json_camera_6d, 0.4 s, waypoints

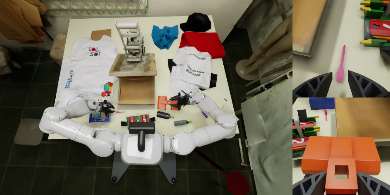R 205 43 1239, -83 12 54, 7 -94 32, 32. L -283 106 1263, 51 18 84, 22 92 -33, 31. Camera 1343, -1 -32 -95
{"right": {"position": [0.205, 0.043, 1.239], "rotation": [-0.548, -0.305, -0.779, 0.073, -0.945, 0.319], "gripper": 0.032}, "left": {"position": [-0.283, 0.106, 1.263], "rotation": [0.829, -0.354, -0.432, 0.222, 0.919, -0.327], "gripper": 0.031}}

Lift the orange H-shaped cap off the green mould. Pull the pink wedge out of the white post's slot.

{"right": {"position": [0.293, 0.061, 1.308], "rotation": [-0.573, -0.363, -0.735, 0.197, -0.931, 0.306], "gripper": 0.000}, "left": {"position": [-0.282, 0.106, 1.262], "rotation": [0.828, -0.355, -0.433, 0.223, 0.919, -0.326], "gripper": 0.032}}
